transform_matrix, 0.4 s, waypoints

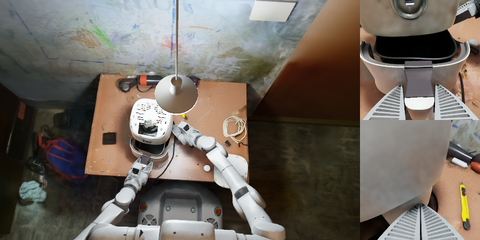R 555 80 90, 47 58 -67, 78 -63 0, 0. L 355 212 85, 70 -17 -70, -23 -97 0, 54. Camera 67 34 1616, 33 1 -94, 6 -100 2
right matrix: 0.422 0.778 0.466 0.555 0.522 -0.628 0.577 0.080 0.741 0.000 -0.671 0.090; gripper: 0.000
left matrix: 0.677 -0.235 0.698 0.355 -0.165 -0.972 -0.167 0.212 0.717 -0.002 -0.697 0.085; gripper: 0.054

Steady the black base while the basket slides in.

right matrix: 0.421 0.778 0.466 0.555 0.522 -0.628 0.576 0.080 0.741 0.001 -0.671 0.090
left matrix: 0.676 -0.239 0.697 0.423 -0.168 -0.971 -0.170 0.205 0.717 -0.002 -0.697 0.083; gripper: 0.013
